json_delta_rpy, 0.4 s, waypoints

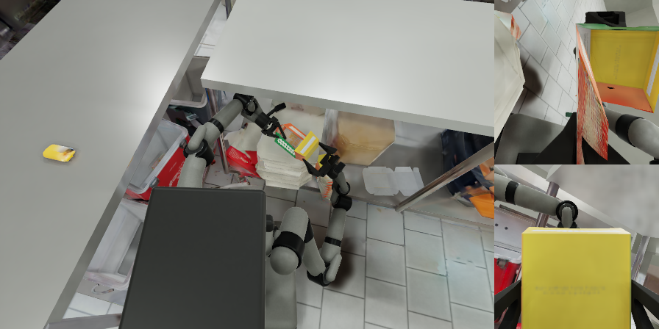R 350 -268 586, 48 76 45, 71 -63 32, 86. L 427 -160 570, -53 -78 -34, -47 -7 88, 1. Camera -170 -43 1449, 47 3 -88, 3 -100 -2

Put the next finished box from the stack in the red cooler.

{"right": {"position": {"x": -4.9, "y": -5.7, "z": -2.0}, "grip": 1.00}, "left": {"position": {"x": 0.0, "y": 0.1, "z": 0.0}, "rotation": {"roll": -0.1, "pitch": 0.0, "yaw": 0.0}, "grip": 0.00}}
